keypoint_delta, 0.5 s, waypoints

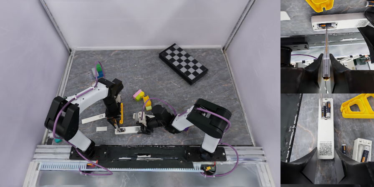R -37 932 294, -89 45 -6, -7 0 100, 36. L -145 854 291, 16 93 -34, 99 -13 10, 13. Camera 953, -2 87 49, 100 3 0

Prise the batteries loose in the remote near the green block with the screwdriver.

R501501499499501510501502489 L503493459480514541506510545
